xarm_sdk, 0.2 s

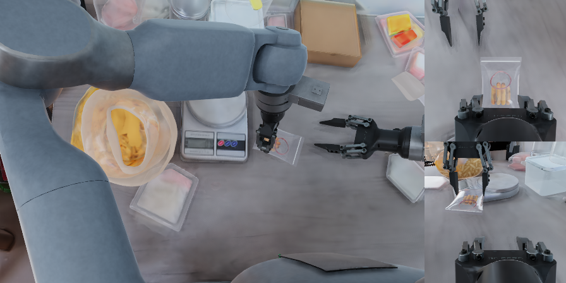R 404 -206 31, 31 79 -53, 93 -36 0, 57. L 383 -71 57, -10 -22 -97, -91 41 0, 61. Camera 99 183 857, 33 -14 -93, -6 -99 13
right.set_servo_cartesian([403.9, -205.6, 30.6, -180.0, -57.9, 68.6])
right.set_gripper_position(467)
left.set_servo_cartesian([382.9, -70.8, 56.8, 179.9, -14.1, -114.2])
left.set_gripper_position(502)

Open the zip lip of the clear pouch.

right.set_servo_cartesian([405.9, -204.7, 33.3, -180.8, -57.9, 69.6])
right.set_gripper_position(464)
left.set_servo_cartesian([419.5, -93.1, 39.7, 179.8, -14.1, -111.3])
left.set_gripper_position(166)
